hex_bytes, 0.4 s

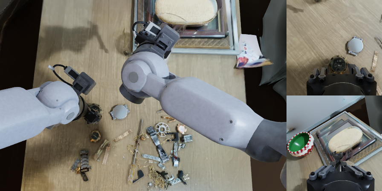R 38 939 491, 13 71 69, 84 29 -46, 13. L -152 1118 320, 16 97 20, 76 1 -65, 49. Camera 1163, 0 95 32, 100 0 0

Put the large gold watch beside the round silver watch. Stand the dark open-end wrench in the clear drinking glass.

8647F782D8A78B262EFFF815814823801800800EEC
